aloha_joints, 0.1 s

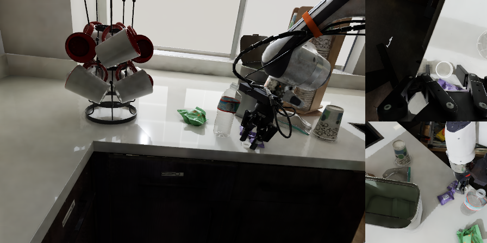R joints -12 2 3 -147 36 148 72, 459 -31 13, 12 31 -94, 92 -38 -1, 52. Camera 150 646 385, 61 -67 -41, -70 -70 11
[-0.218, 0.035, 0.059, -2.563, 0.631, 2.590, 1.254, 0.59]

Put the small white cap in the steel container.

[-0.213, 0.045, 0.061, -2.563, 0.678, 2.602, 1.204, 0.58]
